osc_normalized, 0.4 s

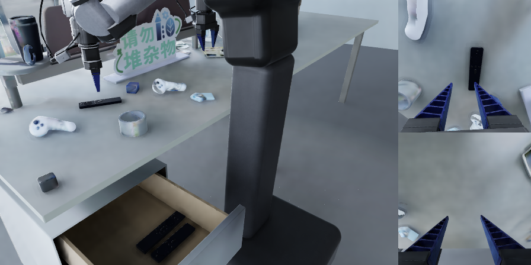R 366 -270 371, 0 -1 -100, 5 -100 1, 71. L 408 293 344, 3 5 -100, 89 -45 0, 49. Camera -506 823 754, 55 -66 -51, -76 -65 0

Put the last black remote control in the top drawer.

[0.000, 0.000, 0.000, 0.000, 0.000, 0.000, -0.38, 0.118, -0.074, -0.007, -0.034, 0.030, -0.034, 0.02]
